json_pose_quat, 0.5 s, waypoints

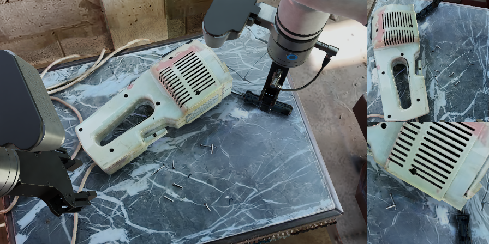R 411 -199 67, 0 0 -100, 77 -64 0, 38. L 322 102 164, 8 -40 -91, -98 -20 0, 41. Camera 119 21 790, 36 -10 -93, -26 -96 0
{"right": {"position": [0.411, -0.199, 0.067], "rotation": [0.001, 0.905, 0.425, 0.001], "gripper": 0.038}, "left": {"position": [0.322, 0.102, 0.164], "rotation": [0.134, 0.758, -0.618, 0.160], "gripper": 0.041}}

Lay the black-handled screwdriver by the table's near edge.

{"right": {"position": [0.421, -0.204, 0.052], "rotation": [0.001, 0.888, 0.459, 0.001]}, "left": {"rotation": [0.134, 0.758, -0.617, 0.160], "gripper": 0.040}}
